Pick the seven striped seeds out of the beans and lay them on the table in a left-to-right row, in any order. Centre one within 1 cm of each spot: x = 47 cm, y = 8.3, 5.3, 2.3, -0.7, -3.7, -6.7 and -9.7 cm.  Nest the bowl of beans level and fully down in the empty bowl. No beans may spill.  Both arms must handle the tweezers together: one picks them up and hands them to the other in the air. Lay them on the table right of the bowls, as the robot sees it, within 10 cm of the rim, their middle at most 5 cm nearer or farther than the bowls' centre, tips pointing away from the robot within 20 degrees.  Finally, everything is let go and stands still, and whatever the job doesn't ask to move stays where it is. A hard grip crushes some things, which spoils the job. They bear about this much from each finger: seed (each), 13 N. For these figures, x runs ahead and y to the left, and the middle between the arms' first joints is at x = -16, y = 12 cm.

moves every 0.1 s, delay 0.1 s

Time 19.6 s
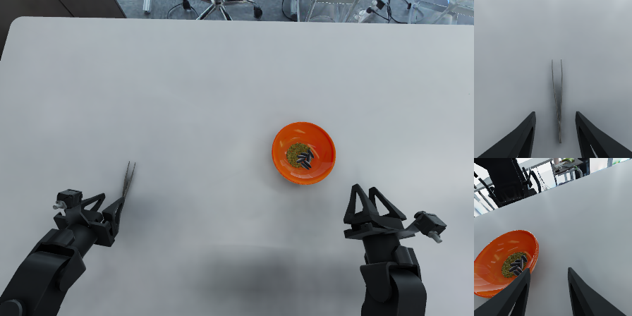C578 R566614261502533594595529488040e568612139 L429629255512570570598501482043e375568170

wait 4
L501505503
L502510506
L502512507500499500500
L501509509
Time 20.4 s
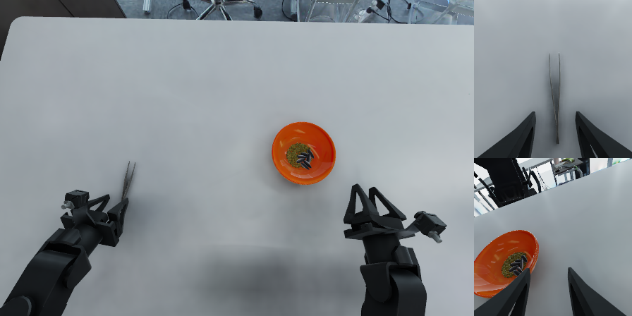C578 R566614261502533594595529488040e568612139 L430634255512572569598500482043e377570170

L500505509
L498505508
L498503506
L499501506
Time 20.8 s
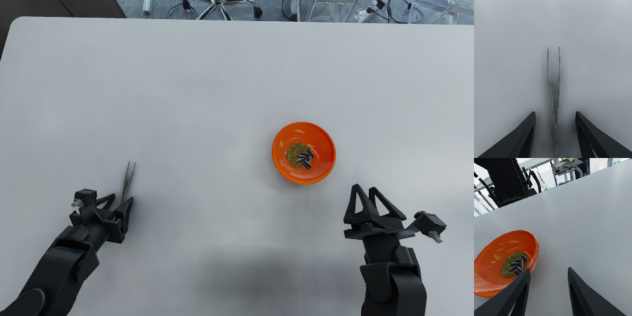C578 R566614261502533594595529488040e568612139 L430637256512571569598500483043e378573170

L499501505
L499502505
L498502504500499500460
L498502504500499500460
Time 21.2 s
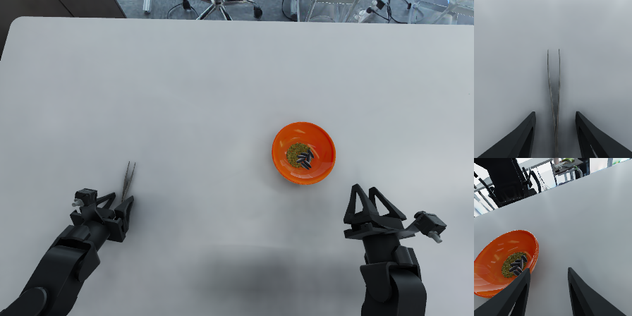C578 R566614261502533594595529488040e568612139 L431637256513570570598500482029e378573171

L495502503499499501471
L495502502499499501491
L495501503
L495501503
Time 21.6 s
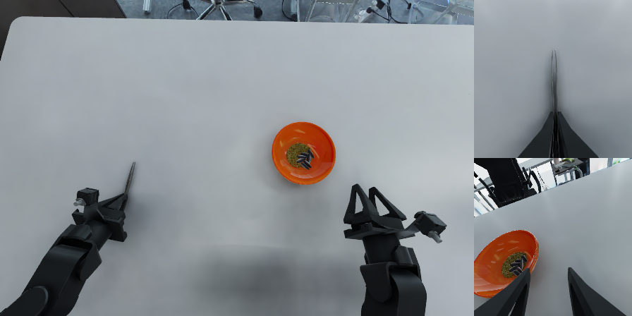C578 R566614261502533594595529488040e568612139 L431637257513570570598500482004e379573171

L495502503
L495493503
L495485502
L497476503
L497468505
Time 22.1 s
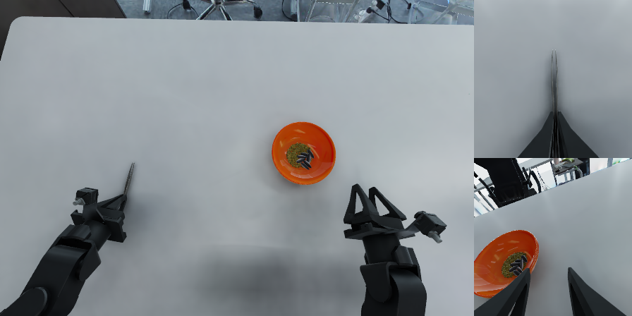C578 R566614261502533594595529488040e568612139 L431635255512572568599500483004e378573171

L497474506503501500496
L497481509504500500496
L496488508
L497488507
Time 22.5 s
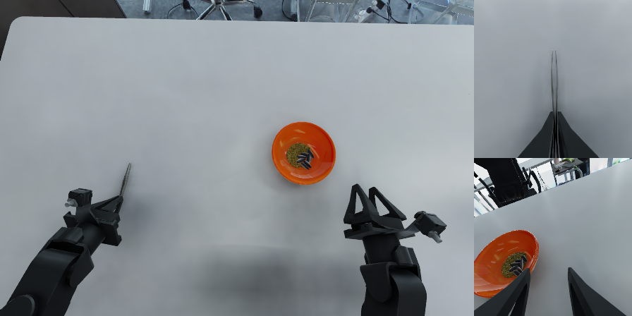C578 R566614261502533594595529488040e568612139 L431632255512572568599500483004e377570171

L498488507
L498488507
L497490507
L496493505
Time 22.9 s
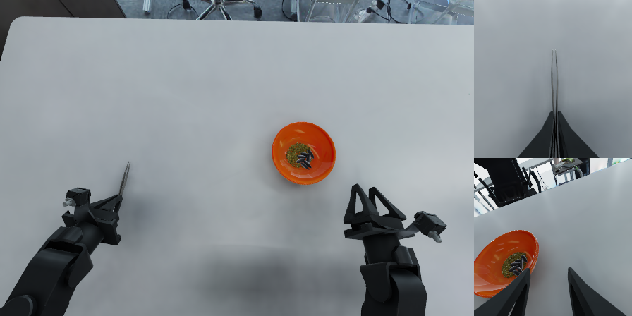C578 R566614261502533594595529488040e568612139 L431630256512571569599500483004e377570171

L498497502
hold
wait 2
R489487505498497507500 L506483504
R479475510497494514500 L512467507
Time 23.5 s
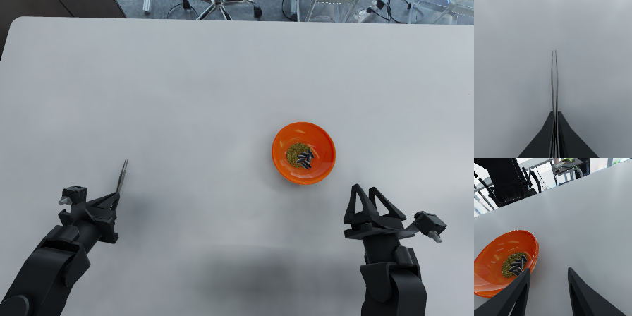C578 R565615260498538593594532488040e567613142 L430629256510573568599501485004e376569172

R467459521500492520500 L528457515502502491496
R457459525500490524500 L537460517500502484496
R451471524499489527500e485507540 L541473520498500477496
R452484521496488529500e489504535 L551481523497500468496
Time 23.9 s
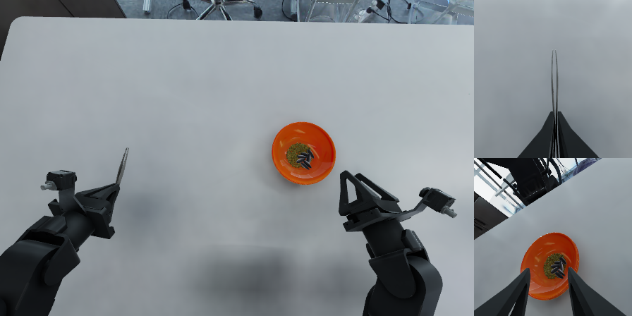C578 R550601268473535590578562499040e564615153 L442613263525571566597480484004e379572176

R452495521494487527500 L548488523496499467496
R450500524493488528500 L541491526496498469496
R447502525492488530500 L540492527495498469496e539543508
R449503525492488529500e487499531 L541493527494497468496e545544509
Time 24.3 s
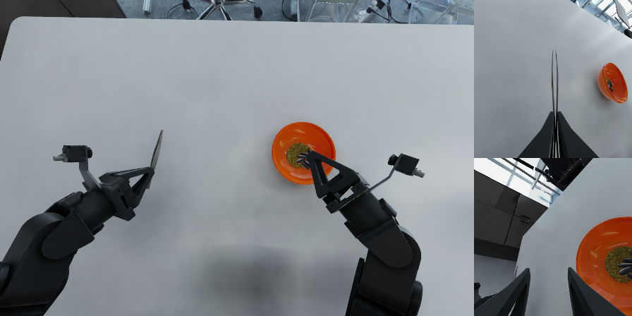C578 R530597276444524579547588507040e558616166 L462607271557555561577438485004e390585180

R449504524492488529500e494498531 L543493526494497467496
R449507522492486525500 L543494525494498469496
R460508520493489521500 L542494527493498468496
R464505518494492518500e492496523 L544494526493499467496
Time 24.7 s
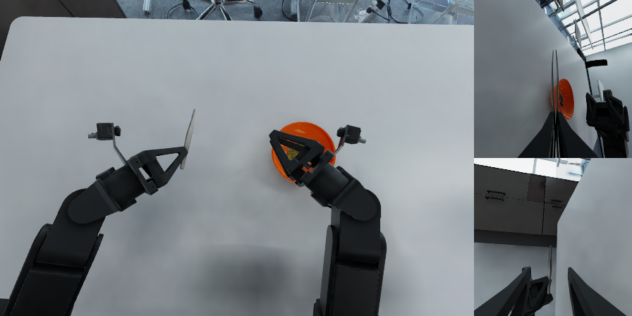C578 R512596284425504566510599504040e554615177 L480601279577527558539408492004e407599184

R472505516496496510500e504496521 L544496526492499468496
R476508515498497500500 L544497525492499468496
R487506509 L527501516495499481496e543515506
R494503504e503499506 L510508506496499495496e520507500
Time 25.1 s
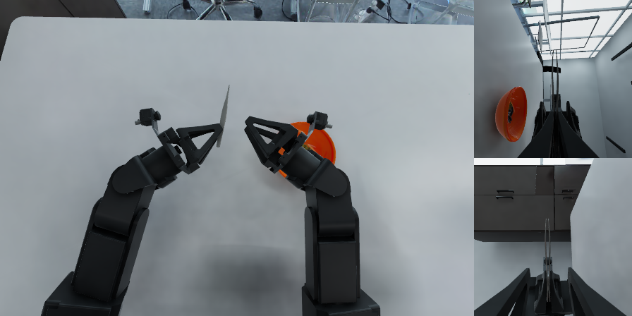C578 R504597289423499564500600501040e553614183 L496596288582499557500400498004e424607189

R496503501e504500502 L498507502
R497504500 L499507500
R499504501 L501507499
R499503501 L501507499
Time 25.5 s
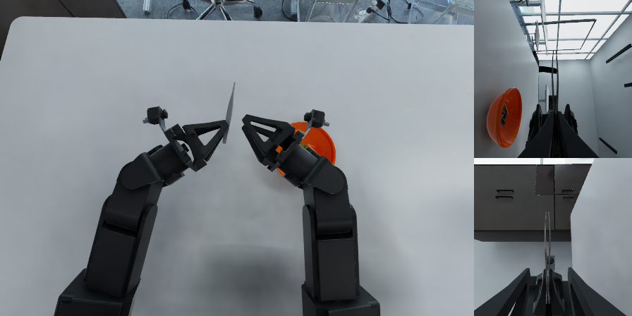C578 R504597289423499564500600501040e554614184 L496596288582499558500400499004e428608189

R499502501 L501506499
L501504500
L501503499
L501502499
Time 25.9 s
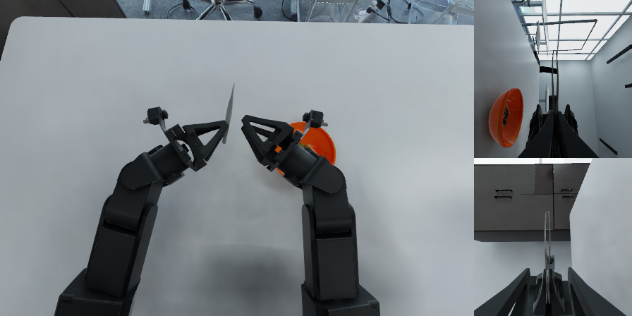C578 R503598290423500564500600501040e554614185 L496597288582500558500400500004e428608189

L501501499
L501501499
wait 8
R493499506
R486499513
R481498514e504495519
R480498512e507495518
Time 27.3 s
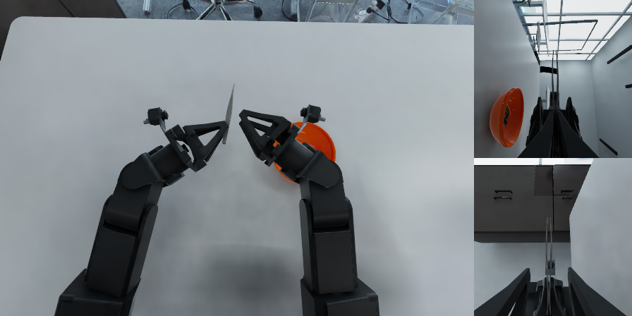C578 R500597294424499565499600501040e554613188 L496598288582500558500400500004e428608189

R485502505
R494505505
R498503502
R498501500e507499503
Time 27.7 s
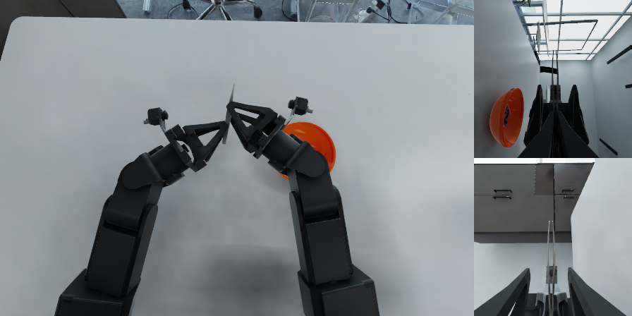C578 R496597296423500564500600501040e555612192 L496598288582500558500400500004e428608189

R498499500500500500460e507499503
R500500500500500498460
R500500500500500500475
R499498499501500500495
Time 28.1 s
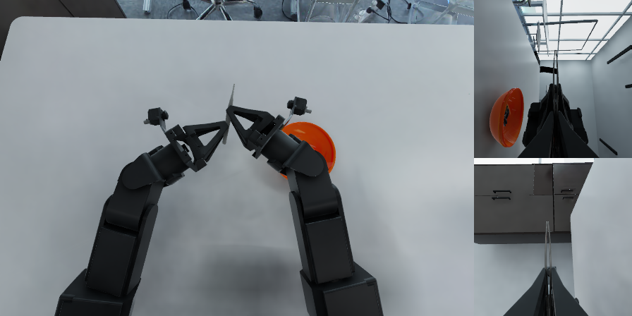C578 R496597296423500564500600500006e557611193 L496598288582500558500400500004e428608189

R499499500500500500495
R499499500500500500495
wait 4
L500500500500500500536
L500500500500500500536
L500500500500500500527
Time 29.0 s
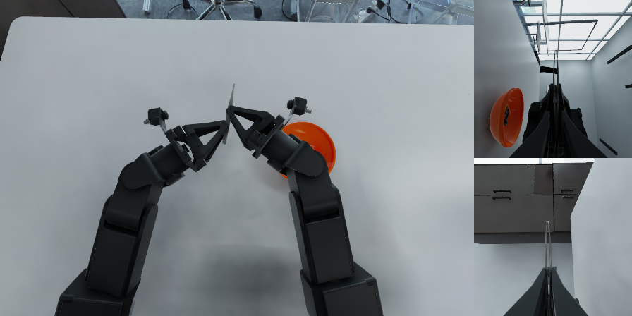C578 R496597296423500564500600500006e557611193 L496598288582500558500400500032e428608189

L500500500500500500507
hold
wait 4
R513500497 L489500492
R526500495 L477501484
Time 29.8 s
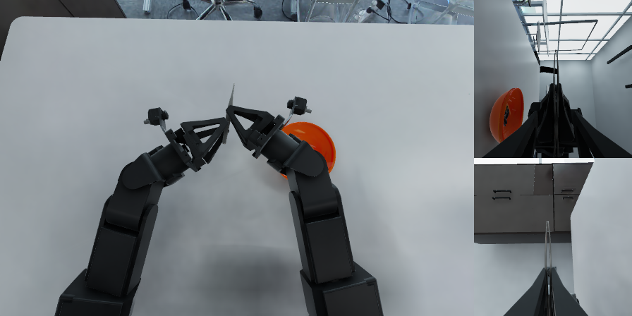C578 R496598296422500563500600500006e559611193 L496598288582500558500400500039e427608187

R542503494500501493495 L471504484504500506500
R551506495499501486495e547497496 L468505490508499513500
R558509491499500476495e559491498 L474504495513501521500
R562510489499498470495 L479506495517503527500
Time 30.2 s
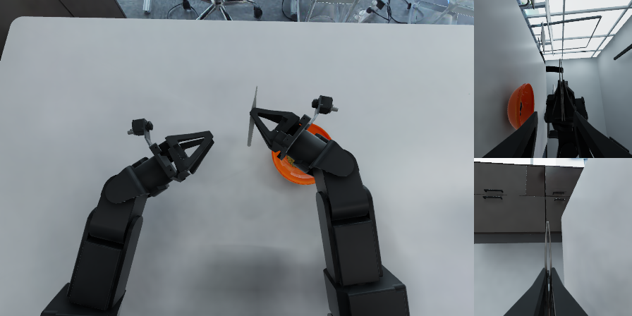C578 R514601294424518562520598496006e573609193 L486600283581507558516402490039e419606183

R559505488500497469495 L482509495516504529500
R559505489500497468495 L484508497516504528500
R558502490500497469495 L485505497518504528500
R559504491500497469495 L483504500518504528500e477484504
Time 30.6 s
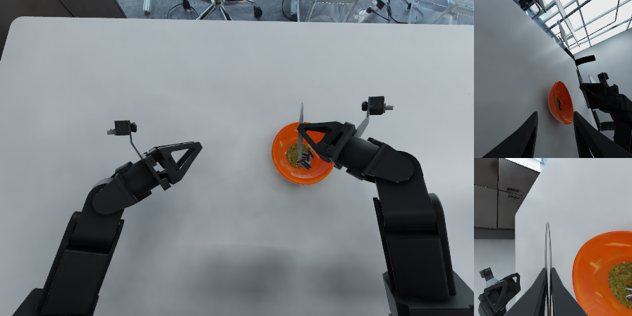C578 R539607289439553558562578494006e597600193 L479607281576527559553422468039e408601183

R558506489499496469495 L484503499518505528500e479484503
R559508489498497468495 L484503500518504527500
R554510491498497469495e535469501 L484504499517504528500
R548513491498496469495e527473501 L483504499517504528500
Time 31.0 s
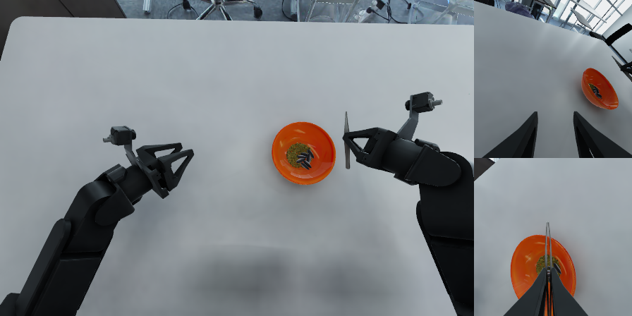C578 R560610286464575555588547494006e613589195 L473612280566540564575455451039e402596182

R533524492497497475495 L486502499518505527500
R525533493497498479495 L485503498517504528500
R513543495496499482495 L492500499509503516500
R508548496496499483495 L499495499503502503500
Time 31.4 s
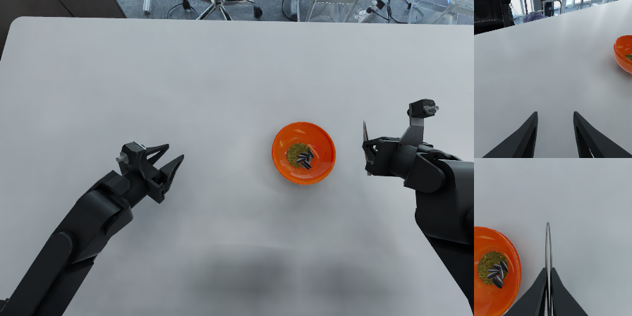C578 R573621284493585552600509498006e618583196 L467615279551548571582499442039e396592182

R503542498497500490495 L499494501
R497536498497500498495 L498495501
R498525498 L498496501
R500519496 L498496501
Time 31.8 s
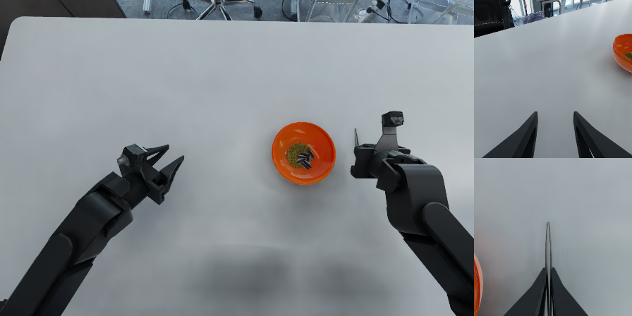C578 R575632285502585552600499498006e616584197 L467615279552547571581499442039e396591183

R498515495 L498497501
R496514494 L499497502
R497513494 L499497502
R497510495 L499498501
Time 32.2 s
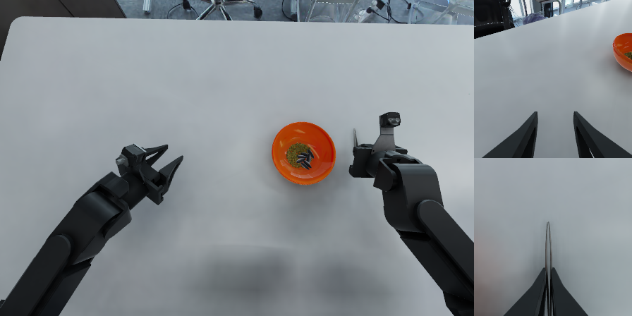C578 R575634285502585552600499498006e616585197 L467614279552547572581500442039e395591183

R497509495
R496508495
R496508495
R496508495
R497507495
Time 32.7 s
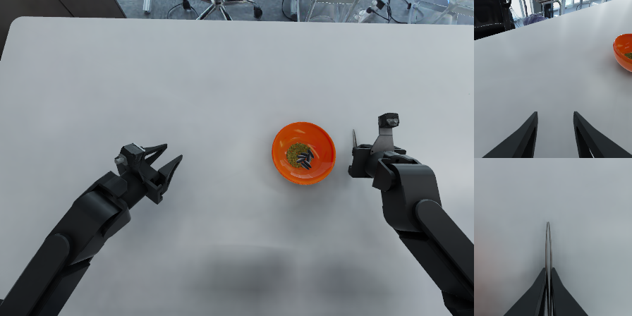C578 R575635285502586552600499498006e615585197 L467614279552547572581500442039e395590183

R499504497
hold
hold
hold
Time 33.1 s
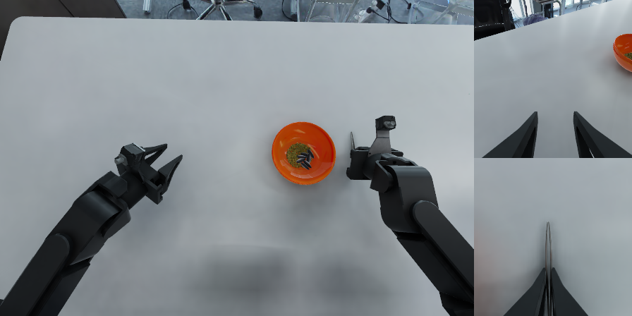C578 R574636284501586551600499498006e615585197 L467614279552547572581500442039e395590183

R500502500
R500503500
R500504500
R500504499
R500503499500500500527
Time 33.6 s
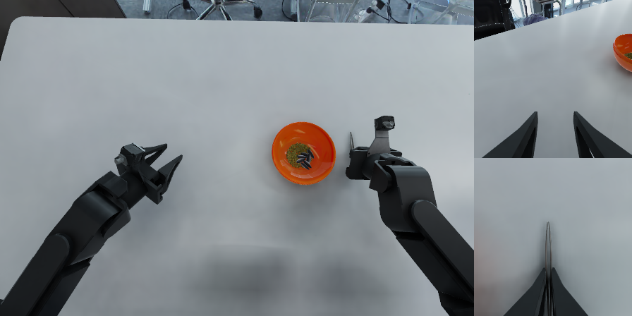C578 R574637285501586551600500498006e615586197 L467614279552547572581500442039e395590183

R500502499500500500527
R500502498499500500520
R500502498
R500502498
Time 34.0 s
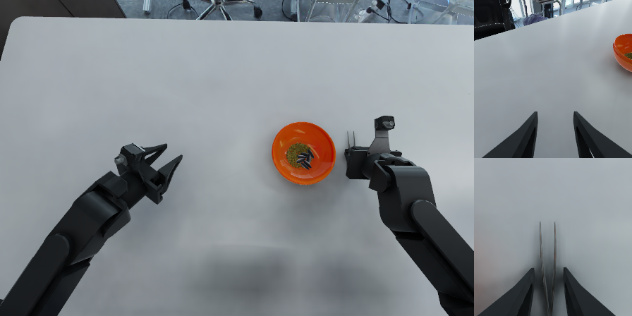C578 R574637285501586552600500498031e615586197 L467614279552547572581500442039e395590183

R500502498
R500502498
R500493498
R500484498
R500472501500498499500
R501463505502496498500
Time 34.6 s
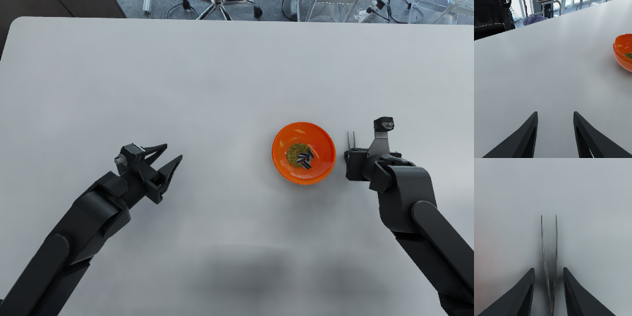C578 R573636281500589546600501499031e616584198 L467614279552547572581500442039e395590183

R496451507501490496494
R488441509499485494494
R466454509499479493500
R450475505497475492500
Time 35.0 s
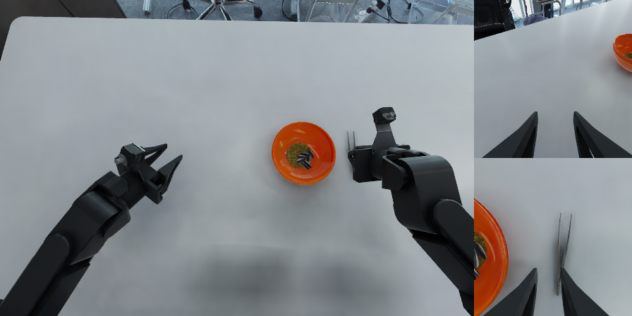C578 R567622282498592539598494518025e616579204 L467614279552547572581500442039e395590183

R446494499494476492500
R447498502495477494500
R470504508498488496500
R489510515501498498500e489492518
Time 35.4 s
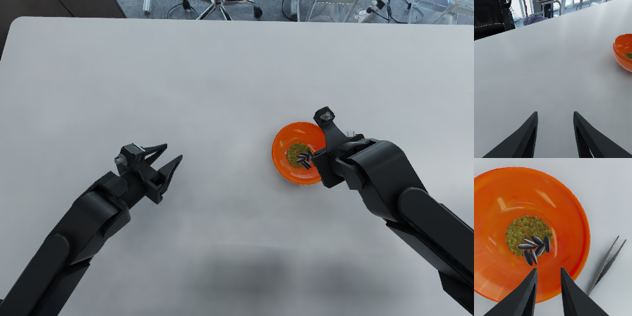C578 R546623279495596529587490548025e610577215 L467614279552547572581500442039e395590183

R499517512e495493512
R503515512
R502507512
R500503510
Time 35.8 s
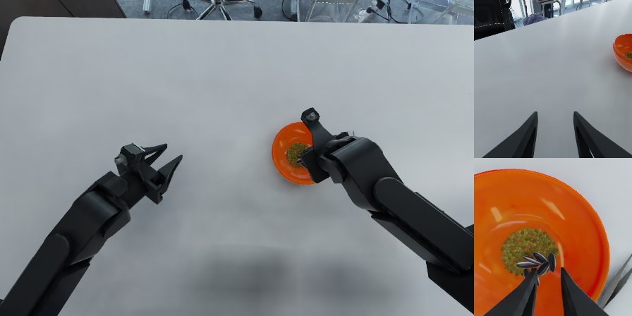C578 R546631282496596528587489548025e607576218 L467614279552547572581500442039e395590183

R500499507
R501496506
R500495505e501494505
R500495505
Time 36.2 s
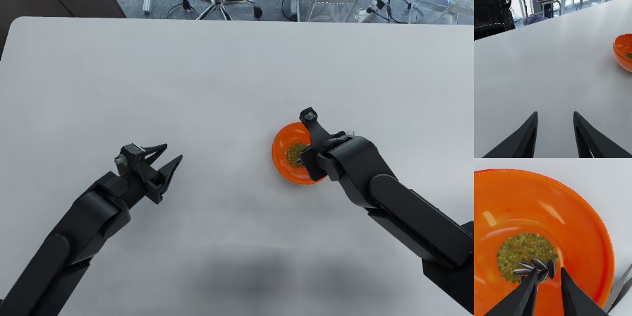C578 R546632282496596528587490548025e607577219 L467614279552547572581500442039e395590183

R503492507
R504491508
R503493507
R501496504
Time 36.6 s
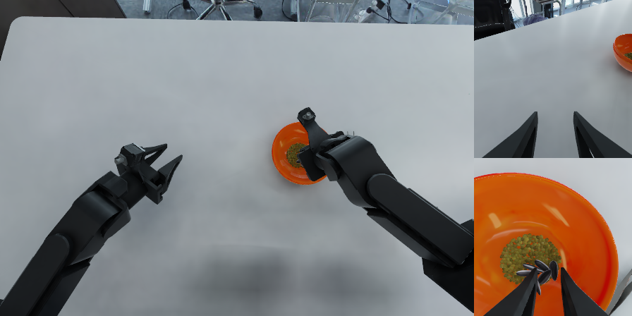C578 R545632283496596528587489548025e606576220 L467614279552547572581500442039e395590183

R501498502
R501499501
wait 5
R503496500500504499490
R505493501500508499490
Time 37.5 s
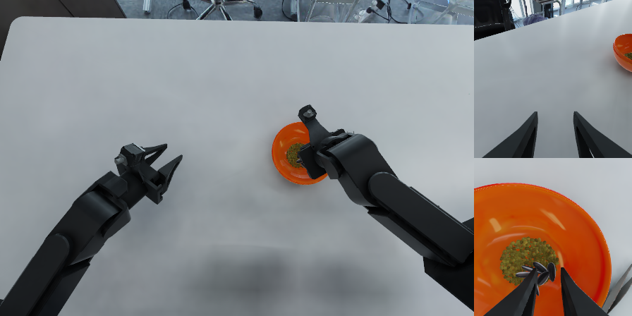C578 R545631283496596529588489546022e607575220 L467614279552547572581500442039e395590183

R501498502500504500495
R495503501
R496504501e498496505
R497506501e498495506
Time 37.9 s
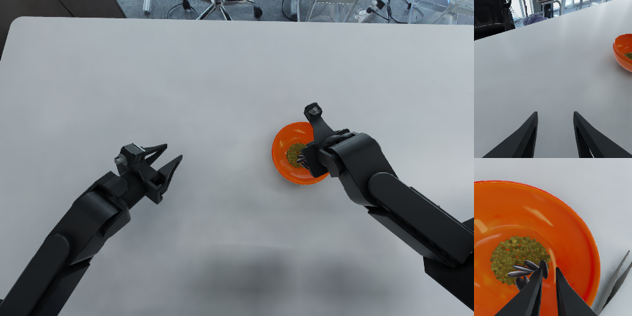C578 R547630284498595530590489541014e606575220 L467614279552547572581500442039e395590183

R498508502
R500512500
R499510498
R498507496
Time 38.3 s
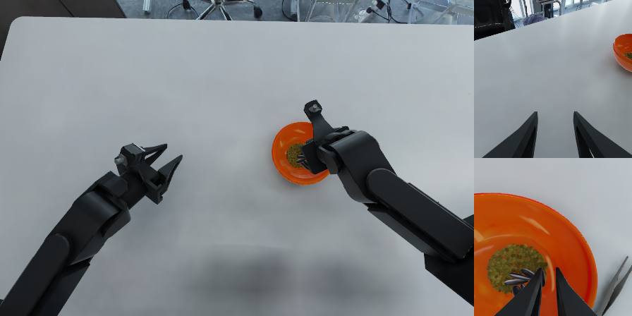C578 R548632286499595531590487541014e606574221 L467614279552547572581500442039e395590183

R496506496
R496506496
R496506496
R496506496
R496504497
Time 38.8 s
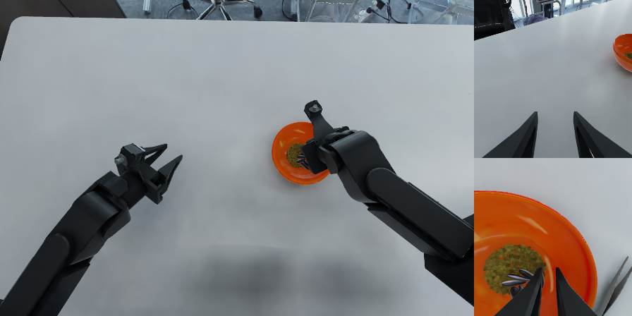C578 R548632286499595530590487541014e606574222 L467614279552547572581500442039e395590183

R496502498
R497501499
hold
hold
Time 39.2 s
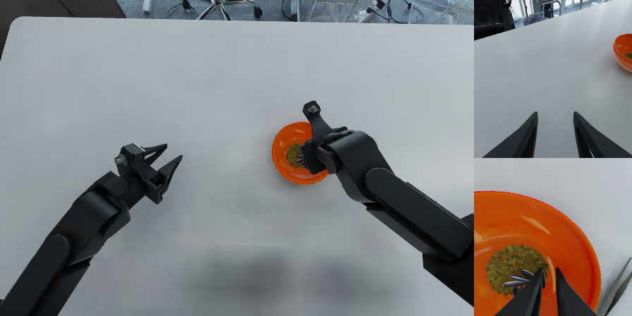C578 R547632286499595530590488541014e606574222 L467614279552547572581500442039e395590183

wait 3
R498500498
R495501496
R495500496
R496502497
R498505497
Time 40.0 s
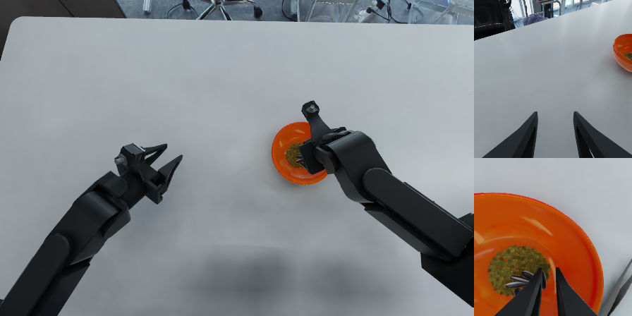C578 R546632286499595530591488541014e605574222 L467614279552547572581500442039e395590183

R498505497
R498504496e500498501
R499504496e500498501
R500504495
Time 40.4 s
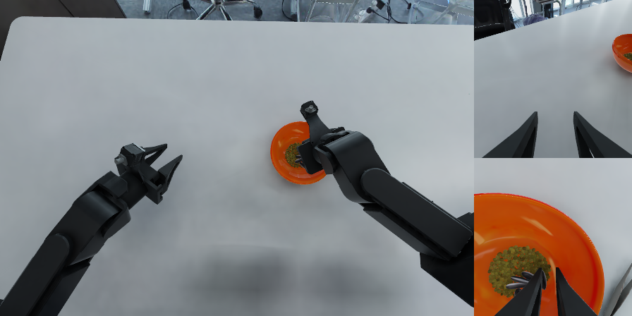C578 R545632286498595531590488541014e605574222 L467614279552547572581500442039e395590183

R501504496
R502504496
R501503496
R501503496
R501497499
R501491501
R499490501
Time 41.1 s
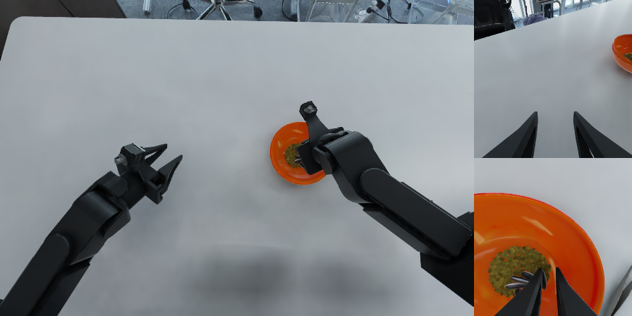C578 R545632286499595530590488541014e605574223 L467614279552547572581500442039e395590183

R496491501
R496495501
R496499502
R497499504e499494505
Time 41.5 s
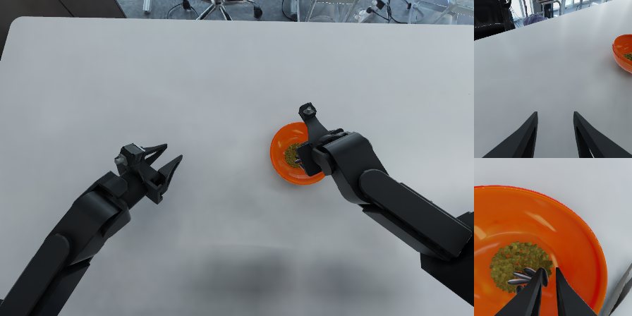C578 R545632284500596529590488541014e605573223 L467614279552547572581500442039e395590183

R497501503e499495505
R499504501
R501503502
R502503501
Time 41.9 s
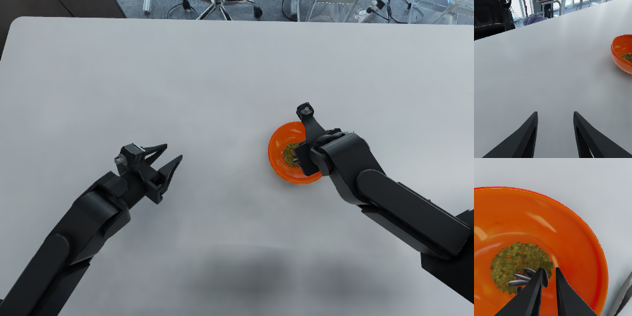C578 R544633285498595530590488542014e605572224 L467614279552547572581500442039e395590183

R502503501
R502503501
R502502501
R502502501
R502502501
R502502501
R503498501
R505493502
R504487502
R503482503
R498483505
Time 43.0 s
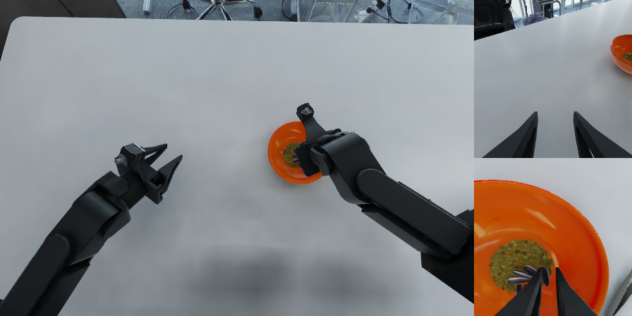C578 R544633284500596528590488542014e605572224 L467614279552547572581500442039e395590183

R495485505
R496489506503500501500
R497492506503499501500e501491506
R498495505e501491506
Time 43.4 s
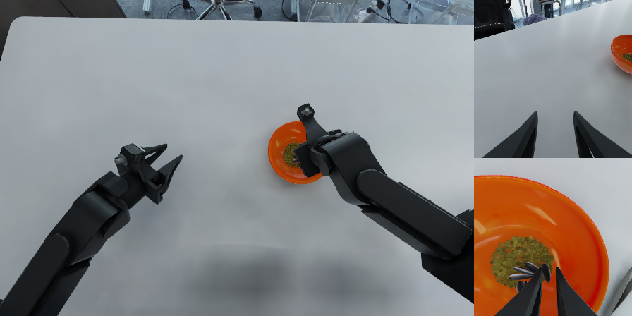C578 R544633283499596527590489541014e604572225 L467614279552547572581500442039e395590183

R500495506
R500498505
R501498504
R503497505
